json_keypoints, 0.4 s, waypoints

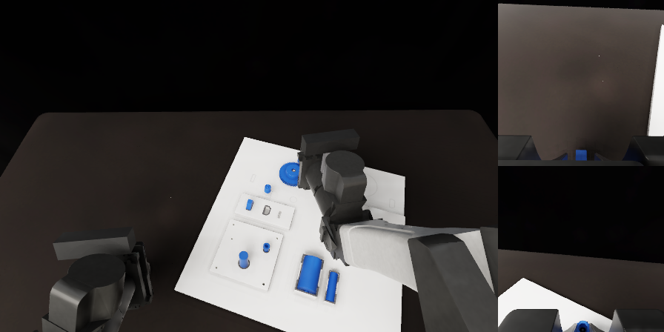R 578 -156 36, 96 15 -22, 16 -99 0, 12. L 337 166 27, 82 8 -57, 9 -100 0, 31. Camera 175 -36 559, 59 0 -80, 0 -100 -1
{"right": {"points": [462.6, -174.9, 61.9, 575.7, -140.4, 35.7, 580.8, -172.4, 35.6]}, "left": {"points": [239.5, 156.2, 95.2, 339.9, 140.2, 26.5, 335.1, 191.1, 26.7]}}

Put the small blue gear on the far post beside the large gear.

{"right": {"points": [470.1, -174.2, 72.6, 579.4, -146.3, 30.3, 582.6, -166.1, 30.2]}, "left": {"points": [239.4, 156.1, 95.0, 339.8, 140.0, 26.3, 334.9, 191.2, 26.5]}}
